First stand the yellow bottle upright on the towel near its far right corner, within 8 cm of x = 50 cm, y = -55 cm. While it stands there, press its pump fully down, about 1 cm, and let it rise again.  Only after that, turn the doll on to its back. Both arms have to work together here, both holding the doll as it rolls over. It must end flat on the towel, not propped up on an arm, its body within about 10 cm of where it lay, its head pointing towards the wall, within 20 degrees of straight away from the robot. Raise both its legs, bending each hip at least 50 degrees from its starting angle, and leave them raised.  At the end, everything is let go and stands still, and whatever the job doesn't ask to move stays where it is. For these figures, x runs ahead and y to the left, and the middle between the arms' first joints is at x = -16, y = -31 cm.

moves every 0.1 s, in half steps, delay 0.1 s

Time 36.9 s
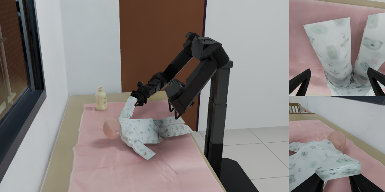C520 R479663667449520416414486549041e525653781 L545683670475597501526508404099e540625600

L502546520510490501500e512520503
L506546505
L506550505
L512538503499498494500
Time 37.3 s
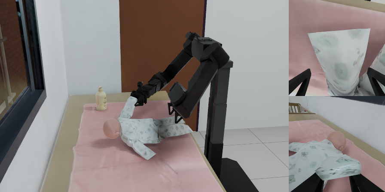C520 R479663667449520416414486549041e525653781 L544690672473596505529513405099e543630600

L503528508e485498512
L497528510e476492515
L498528502
L498526504
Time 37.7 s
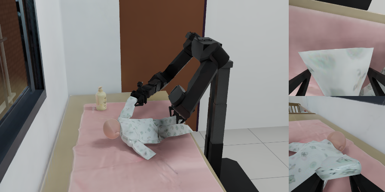C520 R479663667449520416414486549041e525653781 L545696673474596505530513405099e543631601

L499524506
L503524508
L507526507e488504515
L509528507e488504515
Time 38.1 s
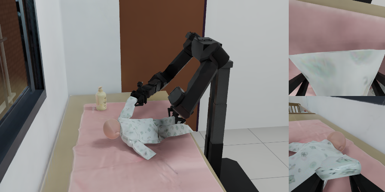C520 R479663667449520416414486549041e525653781 L545699674474596506531514406099e543632602

L502520502
L492510501
L494508501
L494506501
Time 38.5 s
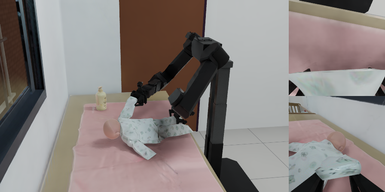C520 R479663667449520416414486549041e525653781 L546701674475597505530513405099e542632603

L494506501
L496506502
hold
hold
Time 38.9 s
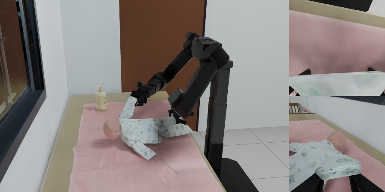C520 R479663667449520416414486549041e525653781 L545702674475597505530512405099e542632604

hold
L500500500500500500460
L500500500500500500460
L500500500500500500460
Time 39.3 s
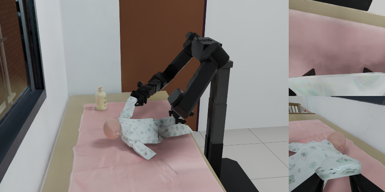C520 R479663667449520416414486549041e525653781 L545702674475597505530513406078e541632604

L500500498500500500460
L502500498500500500460
L500500498500500500460
L502500498500500500460
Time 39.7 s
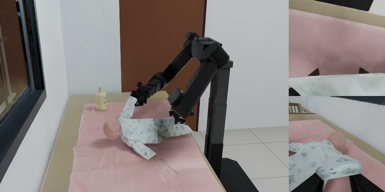C520 R479663667449520416414486549041e524652781 L545702674475597505531513406070e541632604

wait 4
R498470496504500504490 L494476503506500505490
R497440492509498509490 L485454504511500509490
R492402481512498517490 L469428507519498514490
R487382476513498524490 L453414505524500521490
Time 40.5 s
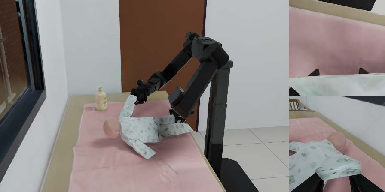C520 R479658666448524418414482548041e522650780 L544698675473596509530518406070e542630602

R489378477515498528490 L447412504528502523490
R491386477517500528490 L453416505530504523490
R497394475517502528490 L460422501530506523490
R499402472519502526490 L464426498530508522490
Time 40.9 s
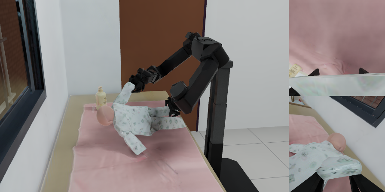C520 R475637662443526422420461546041e512639775 L534683677459586529523540412070e545620593

R507414477513500526490 L470434499528506523490
R514422481509496527490 L474444501525502527490
R525438489509496523490 L491448507526504523490
R531440489508496521490 L501448510528504521490
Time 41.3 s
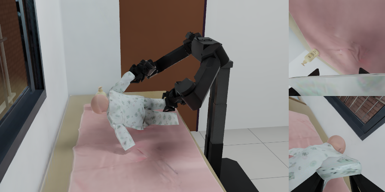C520 R475619659437522426431441542041e504626770 L526669679444567549509563423069e554611584

R532442486510492519490 L507440511530502518490
R528444483512492515490 L507432511532502516490
R522442484513494514490 L505426511533502514490
R518442484513494512490 L503424508533500514490
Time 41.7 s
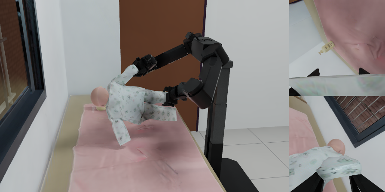C520 R480609657437522425437429532041e500617768 L527657682439547563499580440069e562608579

R512448485513494512490 L499426508535498514490
R510452485511494511490 L497430506535498514490
R508458487511494509490 L500434502535498514490
R508462485513494508490 L502434502535498512490
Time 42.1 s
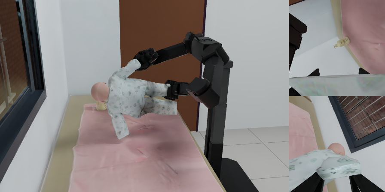C520 R483601654440524424441423522041e498608765 L528645684436527572493591459069e568607576

R504472486513496506490 L500440500535498510490
R500478484513496506490 L498444496537496510490
R496486485514496504490 L493454493535494508490
R489490487512494501490 L489458493534494506490
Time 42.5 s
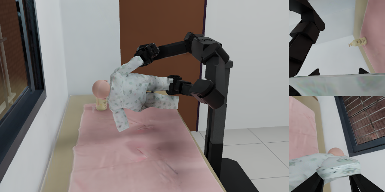C520 R486597651444530423443418510041e496599763 L530633685436503576487598485069e572608575

R485496494508492501490 L481462494534488506490
R482502500504490498490 L476466497534484504490
R475510507505488494490 L474468497536486502490
R470508513505488494490 L474466495536486500490
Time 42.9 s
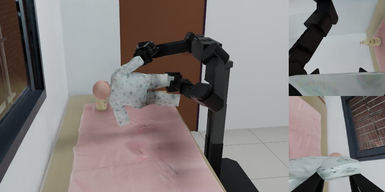C520 R487597648455535418442418497041e496594763 L529624685430481569486598512069e571614577

R464512514505492493490 L469472488534484498490
R458518513505492493490 L467478486535484494490
R452526513504494486490 L462478482533486490490
R448528512506494483490 L460476479532486486490
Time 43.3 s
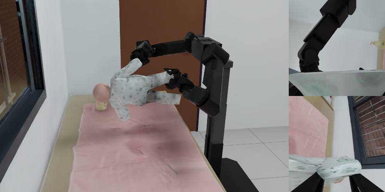C520 R483602648466540415438422488041e496593766 L525618684424469557488593535069e568621581

R446528512504494480490 L459478475530486483490
R442530512504494480490 L459480471532486482490
R442532512502494480490 L455486467530486481490e499516508
R440536511502496478490 L453490467529486479490
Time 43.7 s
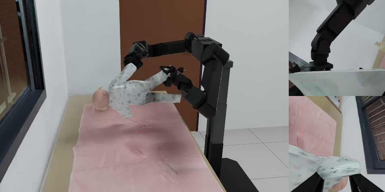C520 R476609649480546413429432480041e496593766 L518613679416468544496584554069e566624583

R443546508502494478490 L454502463529484477490
R443558506502496478490 L452514460529484477490
R449568506502500482490 L457538469520488480490
R455576507502502486490 L465558474512490485490
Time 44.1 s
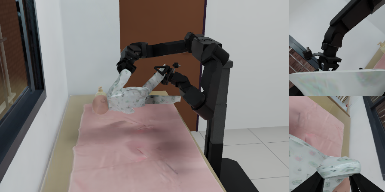C520 R471617649493548412424441474041e496593763 L512613674410472533502573569069e565626584

R463576506502502486490 L470562478508490487490
R467578506503504488490 L476568481506490487490
R469578511503506490490 L480570484505492491490
R472560513503508492490 L485556488503494492490
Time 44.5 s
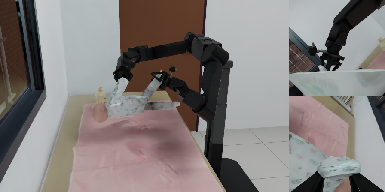C520 R468629647499548412422445471040e496597760 L509621671407475528504568573069e566630586

R474558515503508492490 L485552488501494492490
R474552513501506494490 L485550488501494494490
R477558511503506494490 L487554488501494492490
R481548512503508494490 L489546491501496492490
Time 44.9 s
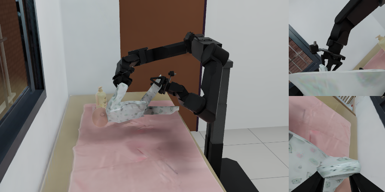C520 R467636647501548412421446470040e496600758 L507628670407476526504566575069e567633587

R480544514503508494490 L491542491499496494490
R478538514502506496490 L491536491498496496490
R478538514502506496490 L491536493499496494490
R480538514502508496490 L491536493499496494490e513516506
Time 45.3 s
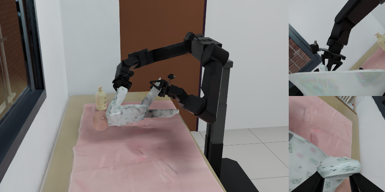C520 R467641647501548412420447470040e496603757 L507632670406476526504566575069e568634588

R480538514504508496490 L493536493501496494490e513518506
R480538514505506494490 L493534491501494494490
R478532514502506496490 L491530491501494494490
R481526512502506496490 L491526491498496496490
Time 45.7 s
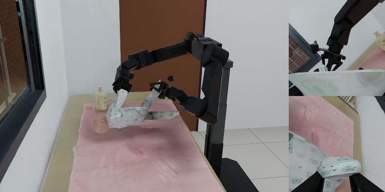C520 R467645647502548413420448470040e497604757 L507636670406477526505565576069e569636588

R480522514502508496490 L493524491
R480518514502508498490 L493520491498496496490
R480518514502508498490 L493518491500496496490
R480518514502508496490 L493518491500496496490
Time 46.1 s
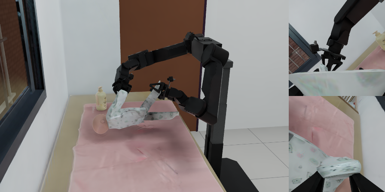C520 R467646647502549413420448470040e497604756 L507636670406477526505565576069e569637589

R480518514502506496490 L493518491498496496490
R485514512500506498490 L495516491498496496490
R487506509 L495512493
R489504507 L497508494
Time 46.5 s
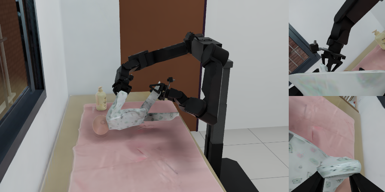C520 R466647648501549413419449470040e497605756 L506638670406479525506565576069e569637589

R491498505 L497502494
R491498505 L497502494
R493498505 L496502496
R494496503500502500530 L496500496
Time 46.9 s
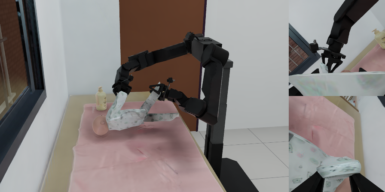C520 R466648648501549413419449470041e497605756 L506639670405479525506565576069e569637589

R494498503500500500530 L496500496
R496498504500500500525 L498498496
R495510506504502502506 L504488504
R502512504 L504486504
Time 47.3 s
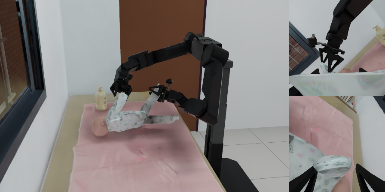C520 R465646648501547412418449472069e497605756 L505641668405481523505565575069e570637589

R504510504 L504486504
R504508504 L504488502
R501482540 L504488502
R502452575 L504490502
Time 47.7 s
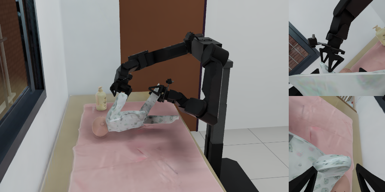C520 R465646649500548412418449473069e497605759 L505641669405481523505566575069e570637589

R515450598499508488492 L504490502
R534460592499518478492 L504490502
R569492580498520468484 L499488488508500499490
R588524578497524459489 L495486475514498498490
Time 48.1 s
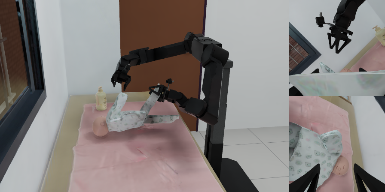C520 R463637670492550414410459485058e499605779 L506640668405481523505565576069e570637588

R596544577497526455483 L491488469517496494490
R598540576497526455488 L491486471519496494490
R603536554494520463483 L491484471519498496490
R609542536491514471490 L493486473517500496490
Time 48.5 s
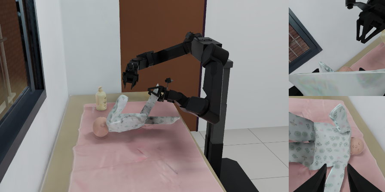C520 R477645689484553417401491513032e510617800 L504638660403482517505554584069e572633585

R617562511486498482489 L491488473517498494490
R621570496481486494494 L491488473517498494490
R609578482484488496492 L493486475517500496490
R608582474487490494495 L491488475517500496490
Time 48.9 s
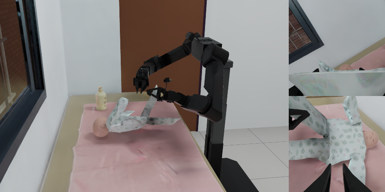C520 R492655691487545412401497513019e519627808 L502638653402485513505545589069e573630583

R606582468487490494492 L491490475519500496490
R609580464485488494494 L493490475519500496490
R611574458483488494494 L493492475517500496490
R610576456483488494500 L495494475517500494490
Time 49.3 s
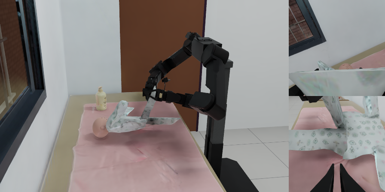C520 R511672687491535407400496508007e528640807 L499636645401487509505532595069e577624579

R602580455485488492493 L495500473517500494490
R592588454487492492495 L495500473517502494490
R563580445493496495500 L495500475517502494490
R545572439499496492500 L495500477517502494490e531490491
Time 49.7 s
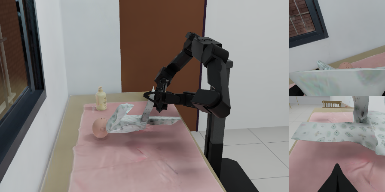C520 R526686680496526404400498503000e533650801 L498637638401490507505521598069e582620577

R524546444 L495504475517502494490e531492491
R519536458 L495508473517500494490
R521524476 L494508485509500495490
R524514483 L496508496
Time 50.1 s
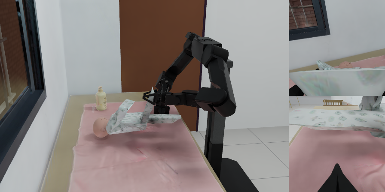C520 R526692674497526404400498503000e534655794 L497637633400493507506511599069e587618575

R524504485 L498510500
R524502485 L498510500
R524502485 L498508500
R524502485 L498510500
R520502486 L498506500
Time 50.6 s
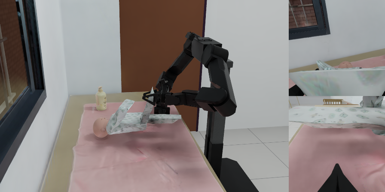C520 R527693673497526404400499503000e534656793 L497637633400493507506511599069e587617575

R511502493 L498506500
hold
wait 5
R499502470
R499502439
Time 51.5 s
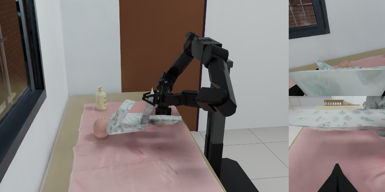C520 R529694672498526403400500502000e535657791 L497638633400494507506511599069e587617575

R501498438
R497496439
R486506442
R486506450
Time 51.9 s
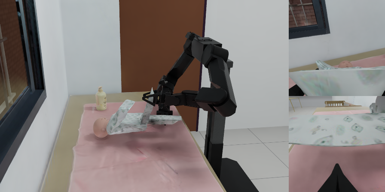C520 R530695658498526403400501502000e534661780 L497638633400494507506511599069e587617575

R491468471
R484442496
R483424506 L498500500
R485414508495500506500 L498500500500500498490
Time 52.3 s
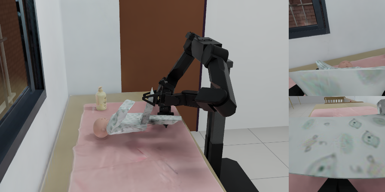C520 R532692653499528404400502501000e534662775 L497638633400494507506511599069e587617575

R480424514 L496500500
R481422512494502503500 L496500500498500496490
R481430506491500505500 L508512499500500500490
R487446505493500505500 L520520500499500508490
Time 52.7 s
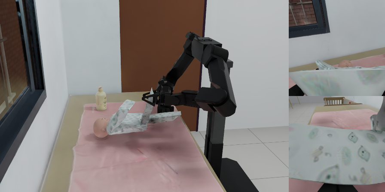C520 R531683655498529404400502503000e532660778 L496638633400494507506510599069e587618575

R489460507495500506500 L528538499499500506490
R489460505494498503500 L528544501499500506490
R487460505494498503500 L526544499499500506490
R483458504493498505500 L526546501500500504490
